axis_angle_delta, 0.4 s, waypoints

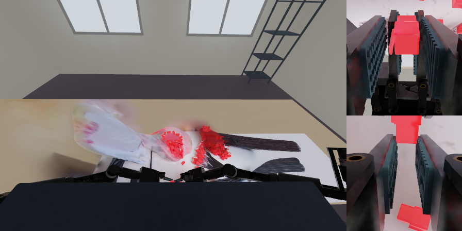R 298 -38 69, -1 73 -68, 100 0 0, 13. L 297 3 86, -4 -84 -54, 100 -4 -2, 23. Base. Camera 105 -2 893, 70 -2 -72, -1 -100 2

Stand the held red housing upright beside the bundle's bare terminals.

right position: 0.0 0.0 0.0; rotation: -0.24 0.63 -0.74 0.1; gripper: 1.2
left position: 0.0 0.0 0.0; gripper: 1.4
base: 0.0 0.0 0.0
